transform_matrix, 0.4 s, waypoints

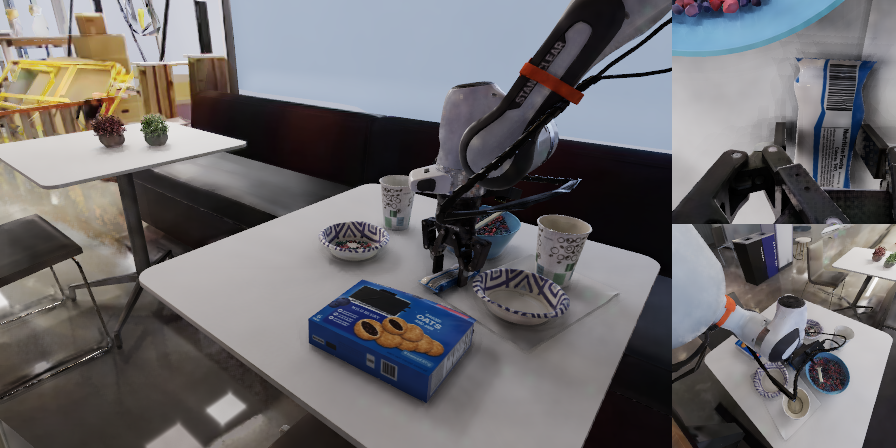R 559 -200 12, -1 0 -100, -94 33 0, 56. Camera 319 514 436, 53 -75 -40, -82 -58 0
matrix: -0.327 -0.945 -0.006 0.559 -0.945 0.327 -0.003 -0.200 0.005 0.004 -1.000 0.012; gripper: 0.056

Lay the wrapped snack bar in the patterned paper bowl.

matrix: -0.327 -0.945 -0.007 0.557 -0.945 0.327 -0.002 -0.199 0.005 0.006 -1.000 0.014; gripper: 0.044
